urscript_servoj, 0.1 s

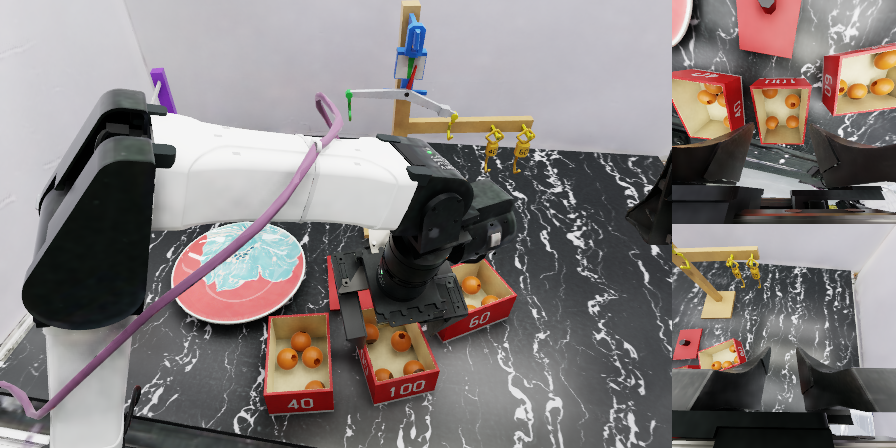R joints -4 55 40 -8 -12 -3, 333 -295 208, 92 13 -37, 14 -99 0, 42. L joints -59 112 91 -67 -20 -80, 210 -2 82, 30 13 -94, 37 -93 -1, 89. Camera -106 12 552, 72 13 -68, 16 -99 -2
servoj([-0.0652, 0.9634, 0.7048, -0.1409, -0.2026, -0.0542]) # right
rq_move(135) # right
servoj([-1.0296, 1.9488, 1.5904, -1.1727, -0.3503, -1.3963]) # left
rq_move(3) # left

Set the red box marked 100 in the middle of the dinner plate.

servoj([-0.0628, 0.9625, 0.7087, -0.1367, -0.1982, -0.0533]) # right
servoj([-1.0230, 1.9531, 1.5471, -1.1205, -0.3506, -1.3931]) # left
rq_move(0) # left
